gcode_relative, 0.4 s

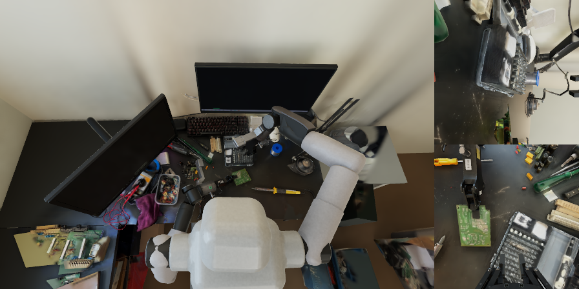R 438 -89 143, -18 39 -90, 91 41 0, 18. L 335 -46 51, 38 -84 -39, 17 -36 92, 4. Camera 13 50 1192, 41 0 -91, -2 -100 -1

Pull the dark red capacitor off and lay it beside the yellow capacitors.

T1 G91 G1 X0.0 Y0.0 Z0.0 A0.0 B0.0 C0.0 S18.4
T2 G91 G1 X0.1 Y-0.3 Z-7.2 A-0.1 B0.1 C0.1 S0.0
